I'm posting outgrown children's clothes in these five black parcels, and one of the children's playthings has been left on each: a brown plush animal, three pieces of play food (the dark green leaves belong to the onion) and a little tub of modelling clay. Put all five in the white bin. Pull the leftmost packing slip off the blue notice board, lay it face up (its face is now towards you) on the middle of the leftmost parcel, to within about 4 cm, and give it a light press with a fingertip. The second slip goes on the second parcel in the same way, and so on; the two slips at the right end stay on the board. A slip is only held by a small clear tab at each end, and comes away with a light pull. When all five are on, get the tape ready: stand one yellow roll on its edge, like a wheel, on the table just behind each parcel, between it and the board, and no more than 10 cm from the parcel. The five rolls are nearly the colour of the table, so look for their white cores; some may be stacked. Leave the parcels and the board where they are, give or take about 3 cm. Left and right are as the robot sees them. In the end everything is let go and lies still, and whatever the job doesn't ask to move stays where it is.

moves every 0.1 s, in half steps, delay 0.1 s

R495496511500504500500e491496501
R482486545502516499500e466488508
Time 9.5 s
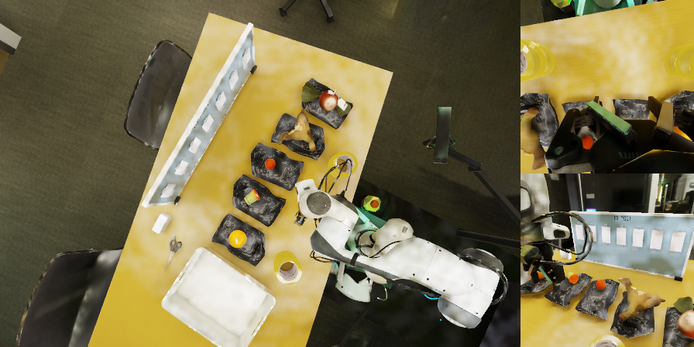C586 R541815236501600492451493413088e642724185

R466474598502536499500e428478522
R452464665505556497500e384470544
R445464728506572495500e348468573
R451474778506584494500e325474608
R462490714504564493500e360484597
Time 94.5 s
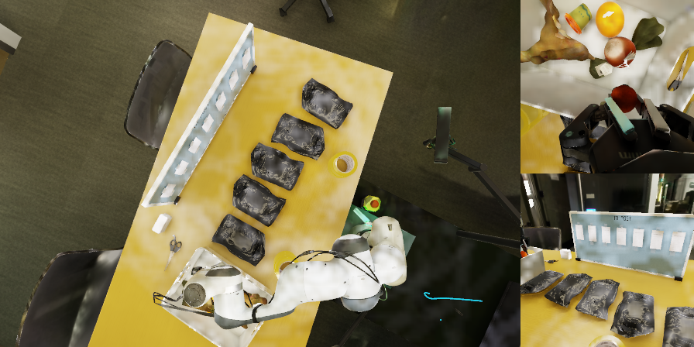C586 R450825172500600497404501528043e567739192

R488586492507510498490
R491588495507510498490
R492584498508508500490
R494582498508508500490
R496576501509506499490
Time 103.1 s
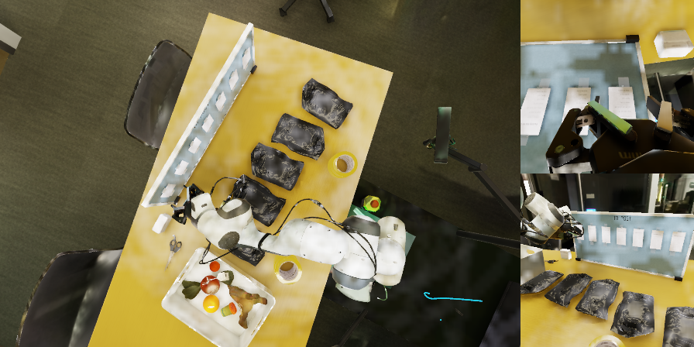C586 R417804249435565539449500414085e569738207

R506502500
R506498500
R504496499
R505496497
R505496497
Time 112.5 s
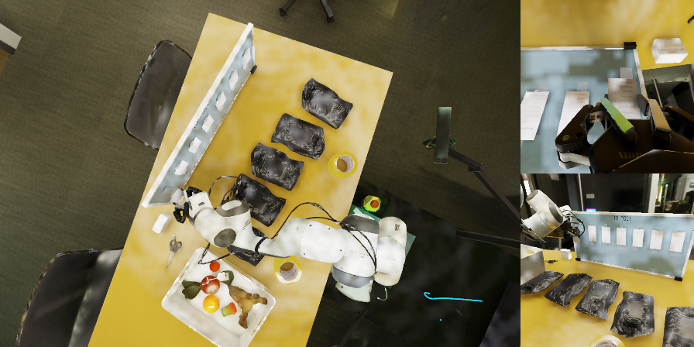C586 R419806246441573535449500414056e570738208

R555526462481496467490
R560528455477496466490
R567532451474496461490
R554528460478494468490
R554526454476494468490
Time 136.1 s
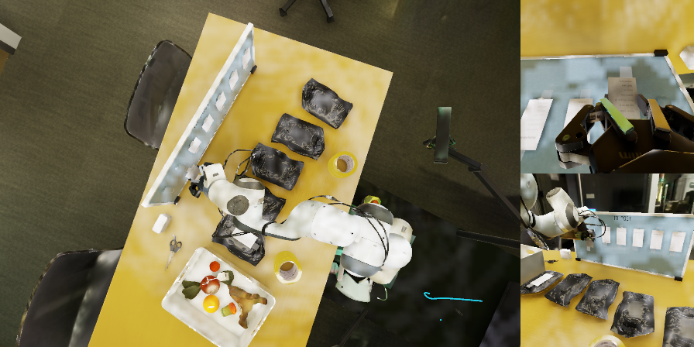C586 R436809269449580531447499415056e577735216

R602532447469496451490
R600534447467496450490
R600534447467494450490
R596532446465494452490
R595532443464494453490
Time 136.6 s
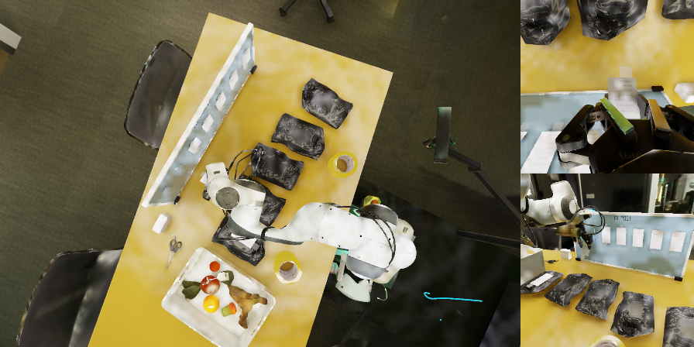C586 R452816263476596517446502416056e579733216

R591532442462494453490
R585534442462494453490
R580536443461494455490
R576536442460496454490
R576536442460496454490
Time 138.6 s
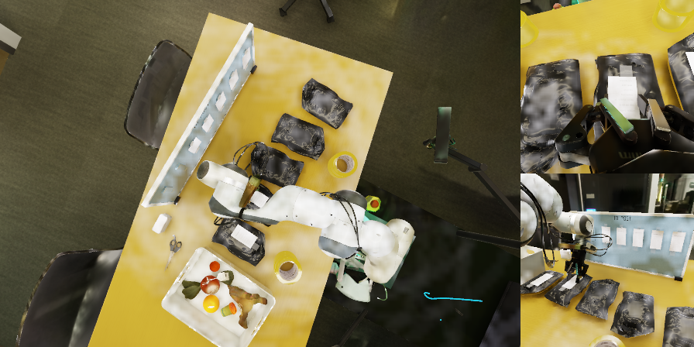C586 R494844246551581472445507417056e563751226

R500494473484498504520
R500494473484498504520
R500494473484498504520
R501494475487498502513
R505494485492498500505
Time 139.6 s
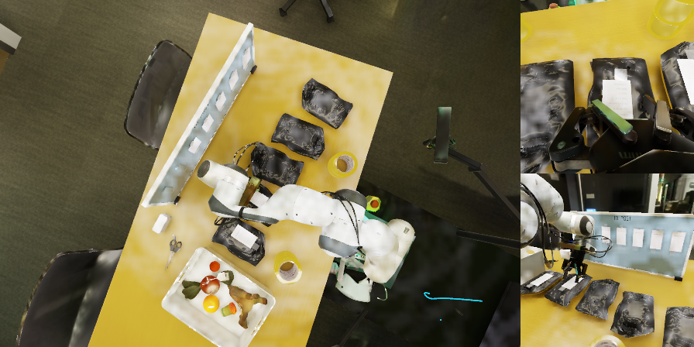C586 R493843243551580467446500416076e563751227

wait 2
R502484501
R502470501
R499470502500500500460
R498474501501500502460
R495482503501500502460
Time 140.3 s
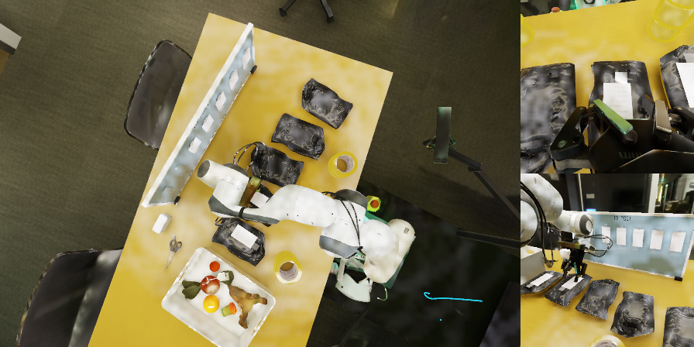C586 R494841243551579467446500416064e564750227

R498488501499500502460
R498492501500500500460
R498494501500500500460
R498494501499500502464
R496494501499500502473
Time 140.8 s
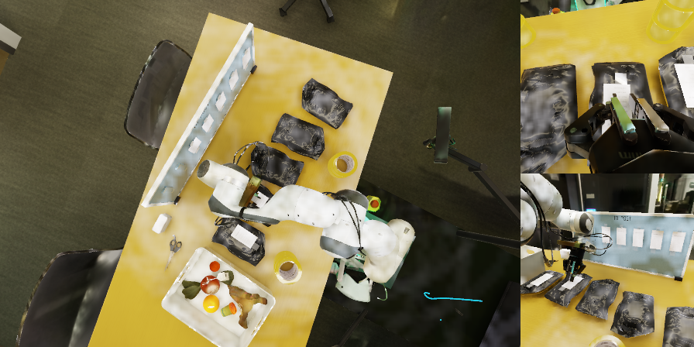C586 R494840243551579467446500416018e564750227

R498496501500500500482
R498498501500500500491
hold
hold
hold
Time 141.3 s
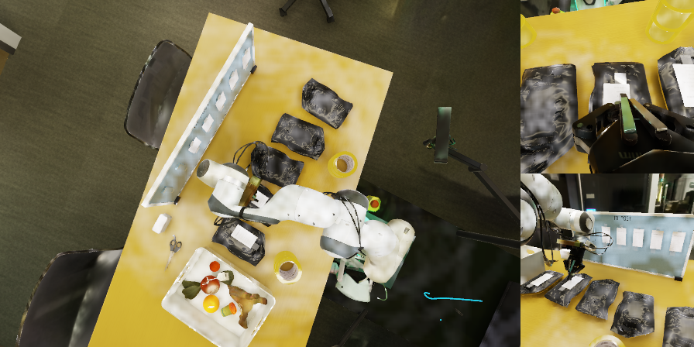C586 R494839243551580467446500416000e564750227

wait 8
R500508500
R500514500
R500516500
R500518500
R498520501
R498520501
R497520503
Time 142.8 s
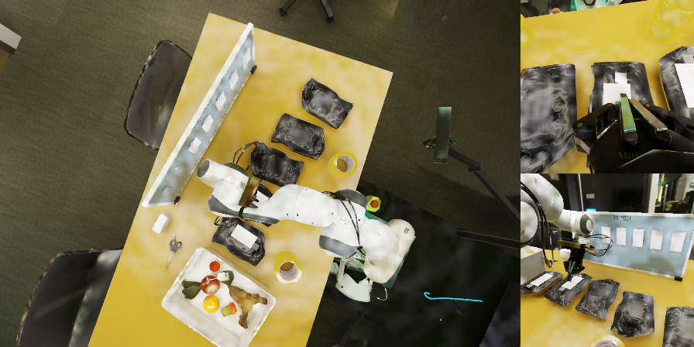C586 R494841243552579466446500416000e563751227

R495520503
R495522503
R494522505
R494524505
R493526504
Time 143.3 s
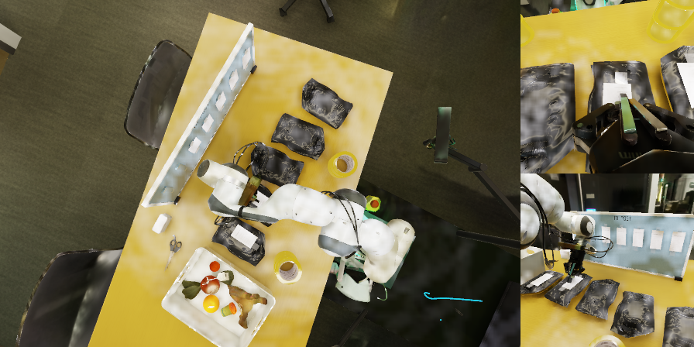C586 R494843242553578466446500416000e563752227

R494526505503500505500
R494528505503500505500
R494532505503500505500
R494536505503500505500
R494538505503500505500
R494542505503500505500
R494546505505500506500
R500500500500500500500
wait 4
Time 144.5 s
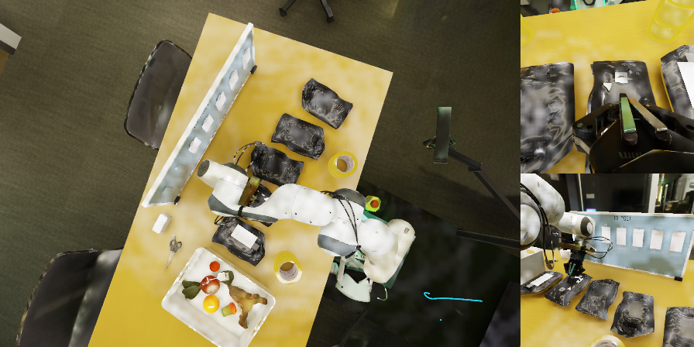C586 R494843242553578466446500416000e563752227

hold
R500490500
R500478500
R500448500500500500540
R500418500500500500540
R498396499501500502540
R500384500501500502540
R501412498501500502540
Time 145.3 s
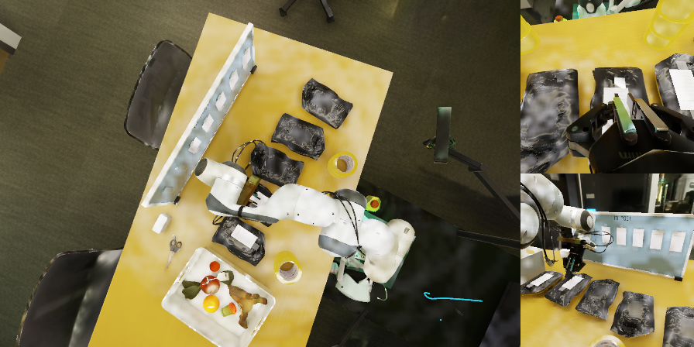C586 R494832243553577465446499416029e563751227

R501444498502502501540
R501476498502502501540
R503492497501502498540
R503496497501502498533
R503496497501502498525
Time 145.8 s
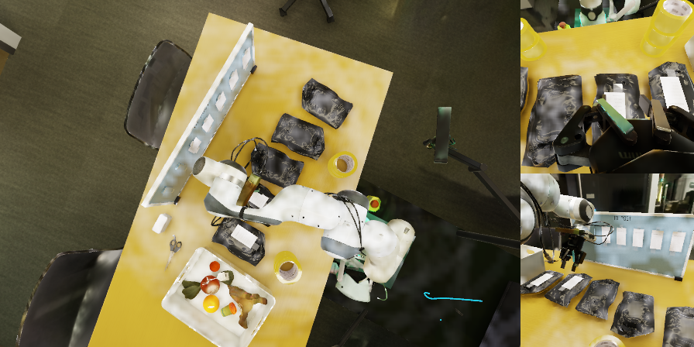C586 R494825243553578466446499416072e564749226

R501498498502502501516
R501498498502502501507
hold
hold
R498500501e502496499
R493506510507502504500e504496499
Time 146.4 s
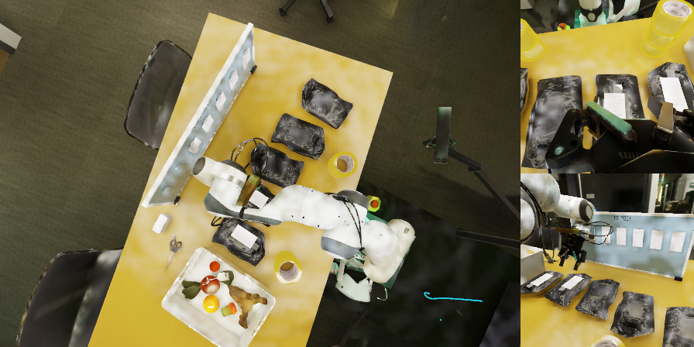C586 R494825242553577465446499416088e564749226

R483514522512504510500e506494500
R469524541518504516500e508492500
R459534561525506522500e512490502
R451540579530506526500e516486503
R446542594535504529500e520484504
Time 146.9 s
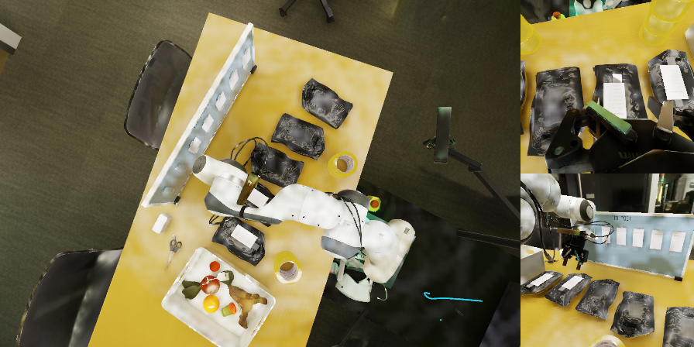C586 R488829248544585469442500418088e565749227

R440538607540504535500e522480503
R431532615545504539500e527476502
R428520618546502541500e529474501
R424508619547500544500e531472501
R420496618549498546500e531472501
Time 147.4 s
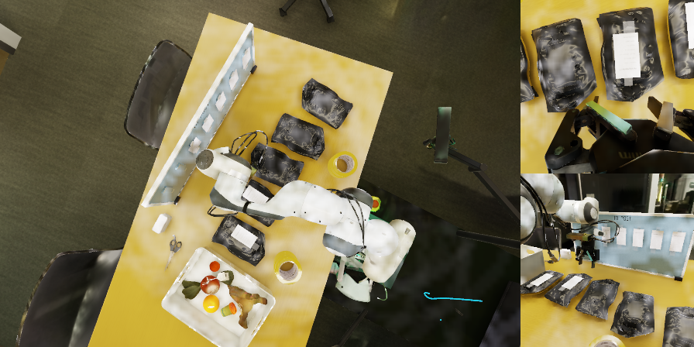C586 R472835269519598490437505422088e567748228

R417484615548498548500e533472502
R417472607547494550500e534472500
R420458597546492549500e534472500
R424448585543490551500e534472500
R427438570541488550500e532472499
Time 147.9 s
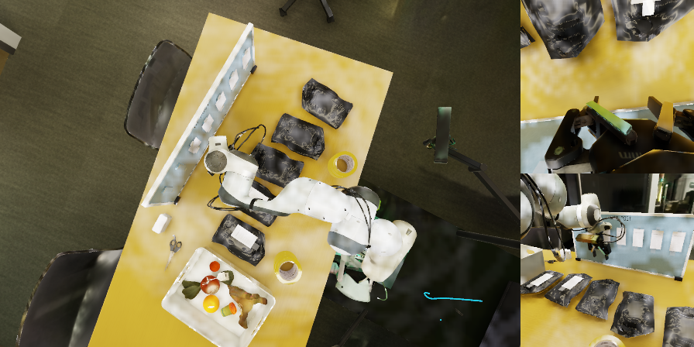C586 R454830290486597517435504424088e571745230

R433430555540484548500e532474497
R440426540539482545500e530474497
R447422524535482544500e530476497
R455424509531480541500e530476497
R463428499528480538500e528478498
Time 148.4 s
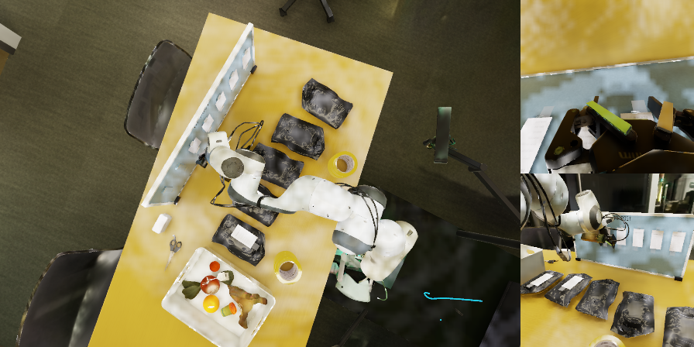C586 R440815299454582534440500420088e574743230

R471434491524480532500e526480497
R480442483521482527500e524482497
R482446482518484524500e520484496
R489454482515486519500e518486497
R497470482513488512500e516488496
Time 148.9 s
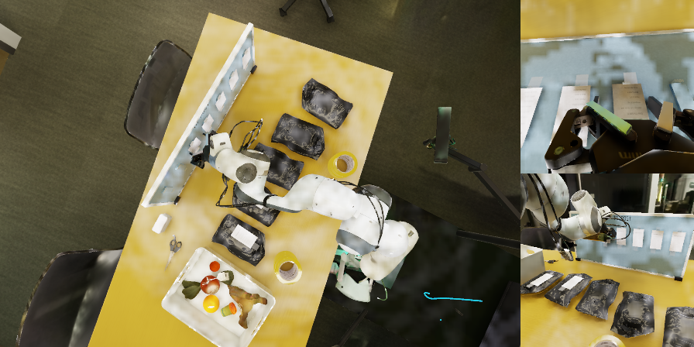C586 R434805299437568538447497415088e577741230

R503484484511490505500e513490498
R506494487508492502500
R507498490506494500500
R507498490506494500500
R507498490506494500500
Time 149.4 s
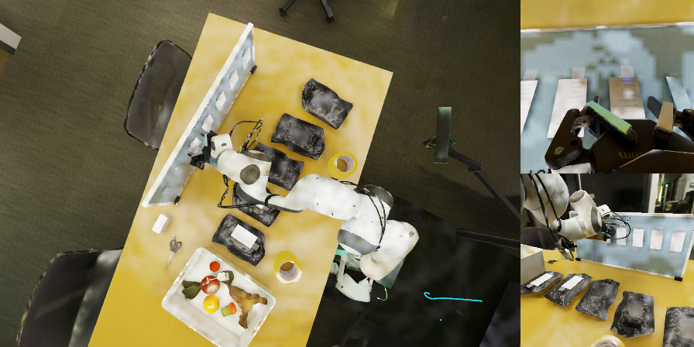C586 R433803298435566538448497415088e578740230

R507498490506494500500
R509498492506496500500
R507498496
R505498497
hold
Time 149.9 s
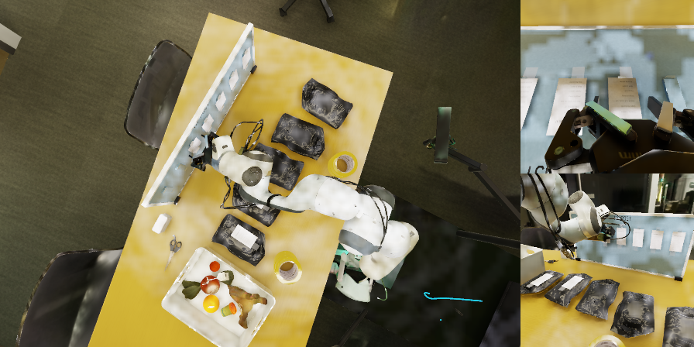C586 R434803297434564538450500413088e578740230

hold
hold
R499500504
R499502504
hold
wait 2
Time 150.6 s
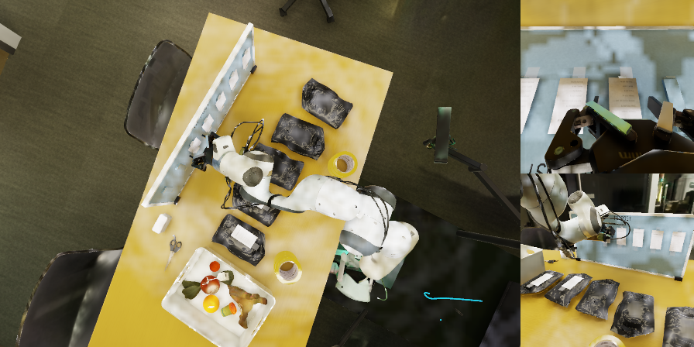C586 R435803297434564538450500413088e579739230

R496500499
R496500499
R496500499
R496500499
R496500499
R496500499
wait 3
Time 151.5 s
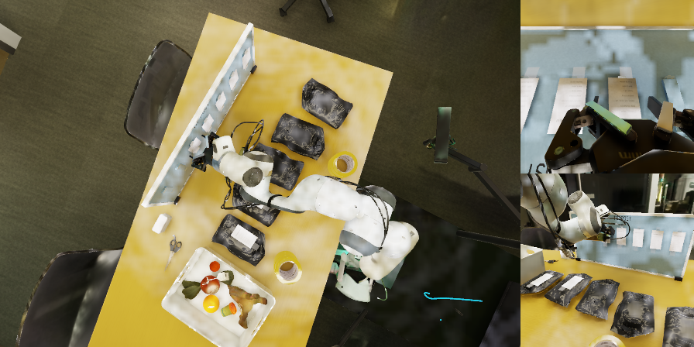C586 R434803297434564538450500413088e579739230

hold
R498500501500500500460
R498500501500500500460
R498500501500500500460
R498500501500500500460
R498500501500500500460
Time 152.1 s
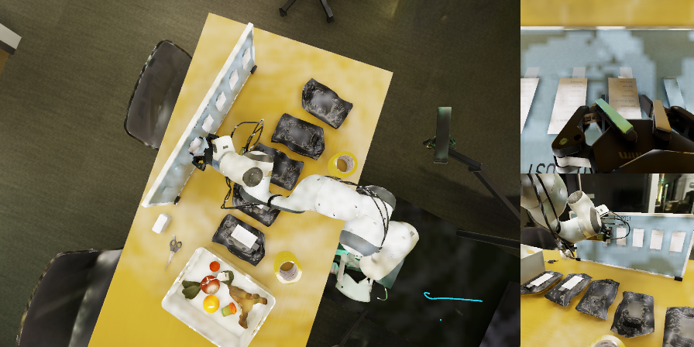C586 R434803297434564538450500413058e579739230

R498500501500500500460
R498500501500500500460
R498500501500500500460
R498500501500500500460
hold
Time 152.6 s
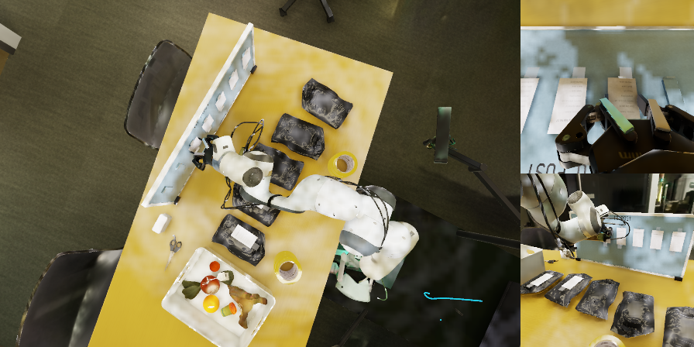C586 R434803297434564538450500413056e579739230

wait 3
R505500497
R512500493
R518500489
R523500486
R528500483
R533500481
R538500478
R542500477
R539500481
R537500482
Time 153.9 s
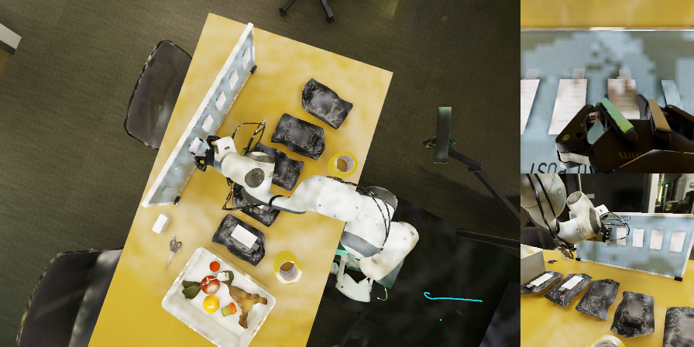C586 R436803296433564538450499413056e580738229

R532500485
R529500486
R527500487
R527500487
R526502489
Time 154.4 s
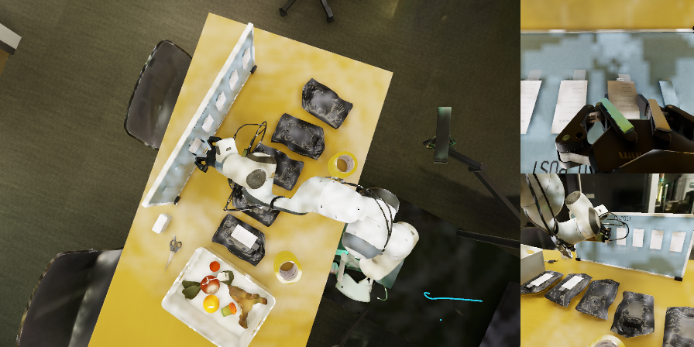C586 R437802295433564538450500413056e581737228

R521504492
R514504496
R506504500
hold
R497502503
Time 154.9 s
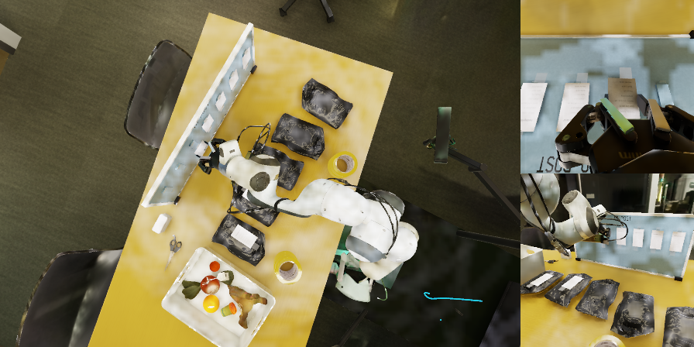C586 R440803294434564539450500413056e583735226

R495502503
R494500500
R492500500
R492500500
R494500500
R494500500
R495500503
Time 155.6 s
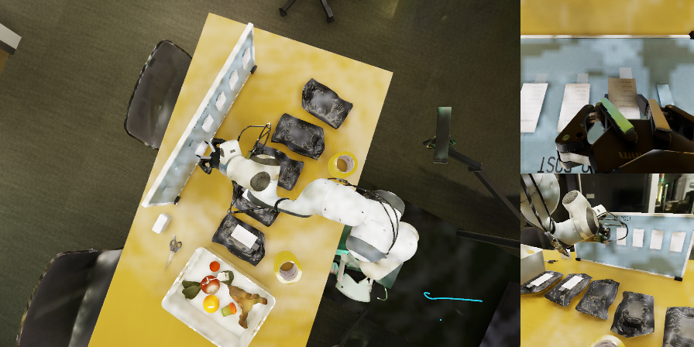C586 R440802293434564538450500413056e583735226

R495502503
R495502503
R495502503
R495500503
R495500503
R495500503
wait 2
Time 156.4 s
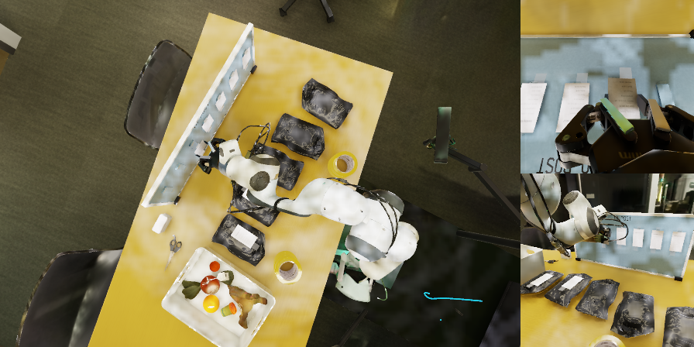C586 R440803294434564538450500413056e583736227

hold
hold
hold
R529512494492498485490
R555524490486498471490
R582536485479496458490
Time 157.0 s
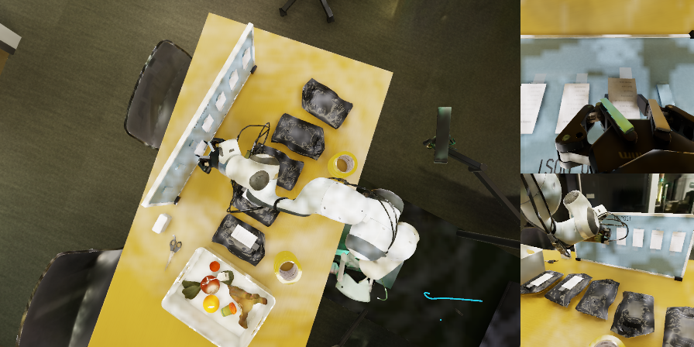C586 R441804294436568536450500413056e584735227

R596538479477496451490
R605536471476496449490
R607534466474494448490
R607532464474494448490
R605532463471494449490
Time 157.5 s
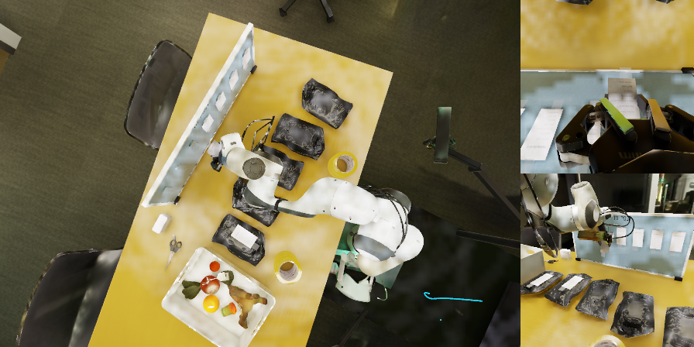C586 R457812293460588525451502413056e588733228

R603532463471494449490
R602534462471494451490
R597532463470492453490
R593534462468492453490
R589536462466494454490
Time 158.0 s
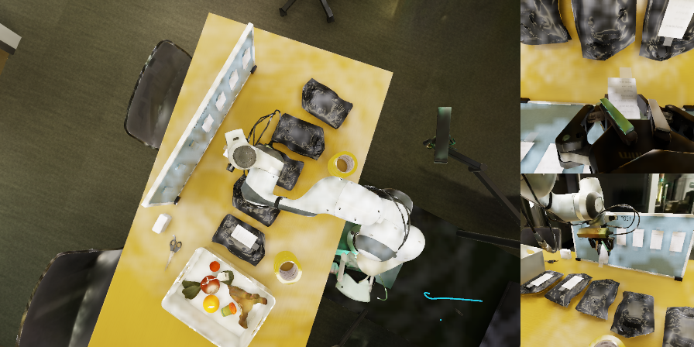C586 R476818290490599512453506412056e588734228

R586538464466494454490
R582538464466494454490
R581538466466494454490
R581536468466494454490
R580536470468492453490
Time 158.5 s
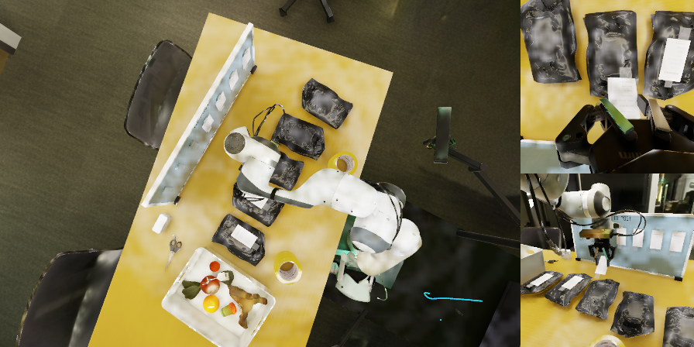C586 R494826286519598494454503411056e584738234

R580536470469492451490
R580534472471492451490
R571542473472492456490
R561546477476492461490
R550546480479492466490
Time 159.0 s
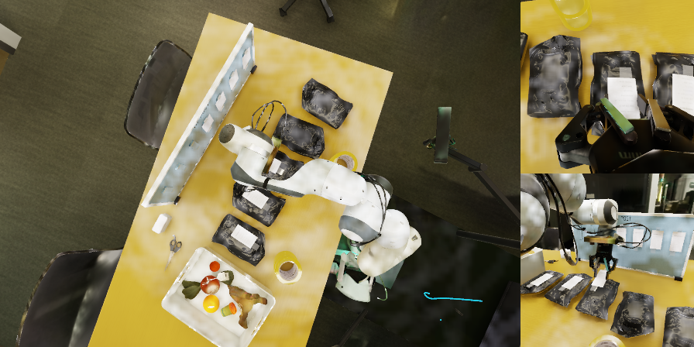C586 R510834282546587479456502410056e579746240

R532530483484492476490
R515524484490494486490
R506520487492494491490
R504518487495494494490
R503516489495494494490
